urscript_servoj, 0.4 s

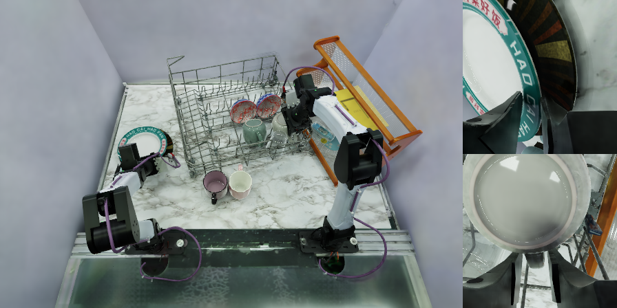R joints 12 112 95 -54 -4 -11, 406 -211 116, 30 15 -94, 40 -92 -2, 28. L joints 14 76 26 0 17 85, 306 371 40, 66 -12 -74, -74 -27 -62, 21. Camera -166 47 948, 49 -1 -87, -1 -100 1
servoj([0.2088, 1.9502, 1.6603, -0.9394, -0.0761, -0.1904]) # right
rq_move(176) # right
servoj([0.2509, 1.3217, 0.4461, 0.0056, 0.2917, 1.4752]) # left
rq_move(197) # left

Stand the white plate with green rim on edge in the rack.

servoj([0.2591, 1.8518, 1.8558, -1.2005, -0.0672, -0.1156]) # right
rq_move(153) # right
servoj([0.2706, 1.3387, 0.8630, -0.5377, 0.3122, 1.4877]) # left
rq_move(255) # left
